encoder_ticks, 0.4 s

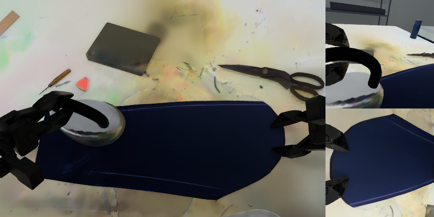R joints -9 -46 17 -114 2 28 77, 380 -160 10, 2 65 -76, 100 -2 1, 51. L joints -129 118 -138 -118 -14 -23 -26, 428 328 151, 70 -53 -48, -50 13 -86, 29. Camera 157 -3 849, 34 14 -93, 4 -99 -14
1941,1525,2244,747,2070,2364,2919,51,581,3395,481,703,1891,1791,1748,29

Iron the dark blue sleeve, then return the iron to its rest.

1943,1524,2247,747,2073,2371,2919,50,576,3395,478,615,1896,1813,1716,0
